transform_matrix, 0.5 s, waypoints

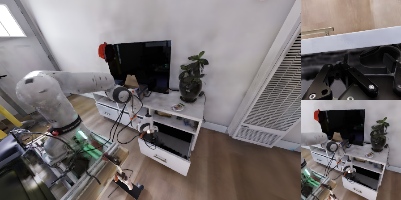R 395 -239 190, -18 -7 -98, 12 99 -9, 73. Camera -98 -589 1121, 72 44 -54, 48 -87 -7
matrix: -0.977 0.122 -0.176 0.395 0.136 0.988 -0.069 -0.239 0.165 -0.092 -0.982 0.190; gripper: 0.073

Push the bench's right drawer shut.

matrix: -0.978 0.127 -0.169 0.401 0.140 0.988 -0.067 -0.241 0.158 -0.089 -0.983 0.197
